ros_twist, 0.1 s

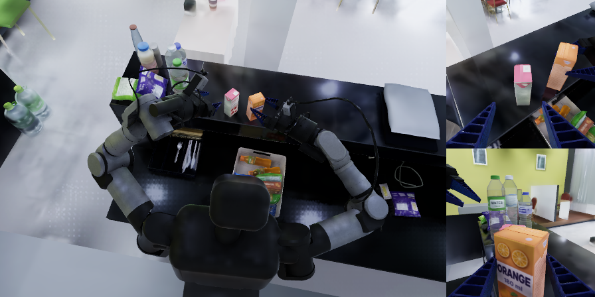R 497 -71 525, 47 88 9, 88 -47 3, 60. L 460 88 582, 70 -54 -47, -61 -79 -1, 60. Camera -132 10 1352, 46 3 -89, 10 -100 2

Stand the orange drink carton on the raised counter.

right_twist: {linear: {x: 0.037, y: -0.001, z: -0.033}, angular: {x: 0.00, y: 0.00, z: 0.00}}
right_gripper: {position: 0.046}
left_twist: {linear: {x: 0.000, y: 0.000, z: 0.000}, angular: {x: 0.00, y: 0.00, z: 0.00}}
left_gripper: {position: 0.060}
